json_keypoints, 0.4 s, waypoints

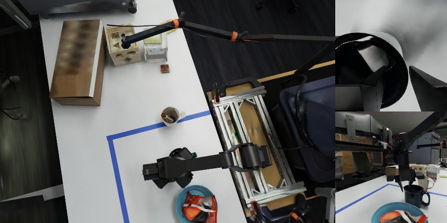R 373 -59 82, -8 -3 -100, 89 44 -8, 31. Camera 403 -43 1078, -7 -25 -96, -96 27 0
{"arm": {"points": [381.9, -55.1, 201.3, 349.9, -70.3, 83.9, 395.3, -47.9, 79.6]}}

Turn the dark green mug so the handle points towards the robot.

{"arm": {"points": [383.2, -54.9, 218.1, 350.1, -71.1, 101.0, 396.5, -47.7, 96.3]}}
